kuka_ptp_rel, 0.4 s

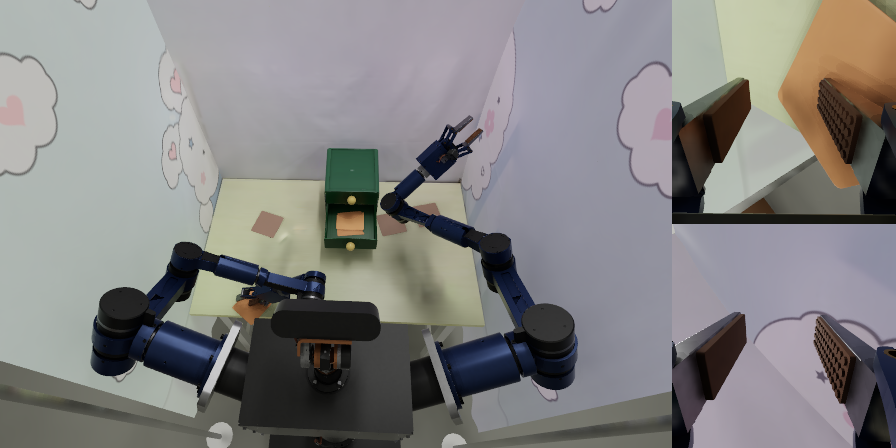R joints 161 -87 36 -25 -114 -13, 654 -381 475, 45 -69 57, -20 -70 -69, 46. L joints 29 91 -79 -65 118 -96, 267 315 34, 1 77 -64, 0 -64 -77, 44. Camera -187 -29 1282, 52 3 -85, 4 -100 -1

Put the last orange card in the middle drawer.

R: GRIP(45.2)
L: PTP_REL {A1 0.06, A2 -0.31, A3 -0.42, A4 -0.77, A5 0.01, A6 -1.04}
L: GRIP(45.1)
